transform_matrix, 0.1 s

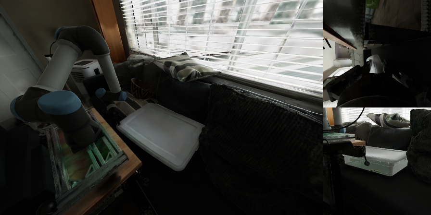R 201 137 295, -21 -93 -30, 4 29 -96, 35. Camera 40 -546 905, 53 59 -61, 72 -70 -6
matrix: -0.977 0.037 -0.210 0.201 0.211 0.294 -0.932 0.137 0.027 -0.955 -0.295 0.295; gripper: 0.035

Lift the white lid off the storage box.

matrix: -0.978 -0.005 -0.211 0.201 0.206 0.197 -0.959 0.142 0.046 -0.980 -0.192 0.307; gripper: 0.000
